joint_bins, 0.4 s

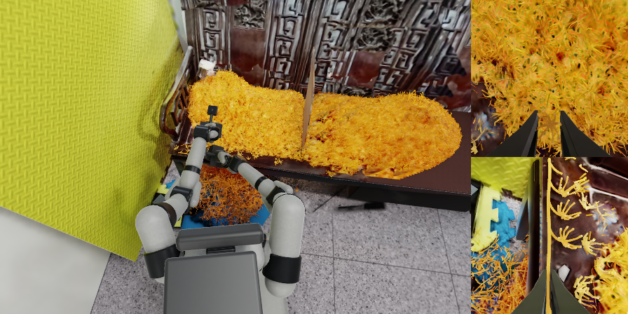R joints -22 6 -42 -64 -17 8 -29, 549 85 15, 41 63 -66, 91 -23 35, 4. L joints -23 -11 -12 -72 5 57 3, 644 33 117, 63 -16 -76, -25 -97 0, 20. Camera -135 -32 1227, 48 -2 -88, -7 -100 -2

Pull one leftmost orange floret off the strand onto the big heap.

128 128 128 128 128 128 128 0 127 103 143 165 93 94 125 0
